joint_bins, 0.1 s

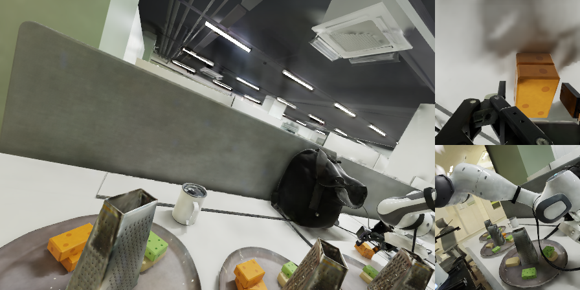R joints -41 68 -1 -66 5 154 -8, 624 -556 34, 28 -22 -94, 61 79 0, 66. Camera 312 513 346, 88 -45 -16, -37 -86 36

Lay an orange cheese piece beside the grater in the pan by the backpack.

128 128 128 128 128 128 128 188
